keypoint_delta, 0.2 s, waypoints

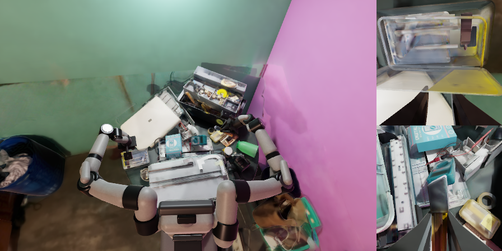R 190 1031 617, -69 72 1, 16 14 98, 16. L -356 1130 541, -1 100 -1, -97 -1 -24, 25. Camera 1247, -1 85 53, 100 1 0

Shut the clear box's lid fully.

R492492482460445510454443497 L501517471497501497505501501
